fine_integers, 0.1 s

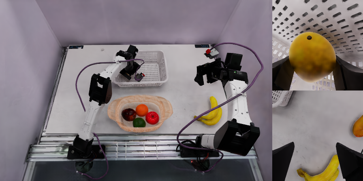R 340 -326 218, 69 32 -65, 42 -91 -1, 83. L 540 97 32, 30 -4 -95, -73 64 -26, 68. Camera -172 19 959, 50 1 -86, -1 -100 -2
33970,-32563,21815,-26360,-5688,-12056,8338,53999,9707,3186,-12119,26077,-2441,6797

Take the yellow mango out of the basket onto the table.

33965,-32562,21801,-26363,-5682,-12040,8400,54540,9527,4744,-12078,26035,-2447,2706
